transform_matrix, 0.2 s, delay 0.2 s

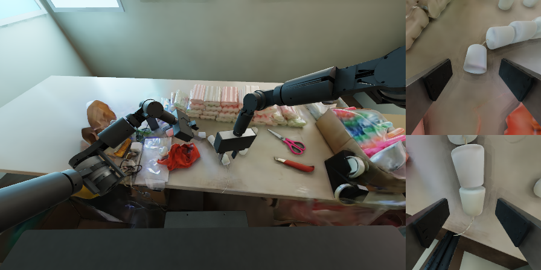R 450 -106 50, -11 15 -98, 25 -95 -18, 63. L 603 38 41, 14 -62 -77, -97 -23 1, 67. Base. Head 0 52. Camera 150 1 613, 61 1 -79, -1 -100 -2
right matrix: 0.961 0.253 -0.114 0.450 0.269 -0.951 0.152 -0.106 -0.070 -0.176 -0.982 0.050; gripper: 0.063
left matrix: 0.183 -0.973 0.141 0.603 -0.748 -0.231 -0.622 0.038 0.638 0.008 -0.770 0.041; gripper: 0.067
base: 0.000 0.000 0.000
head: 0.000 0.906

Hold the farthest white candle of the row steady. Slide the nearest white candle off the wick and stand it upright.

right matrix: 0.963 0.245 -0.113 0.447 0.261 -0.953 0.153 -0.102 -0.070 -0.177 -0.982 0.030; gripper: 0.061
left matrix: 0.184 -0.973 0.141 0.605 -0.745 -0.232 -0.625 0.024 0.641 0.010 -0.768 0.025; gripper: 0.062
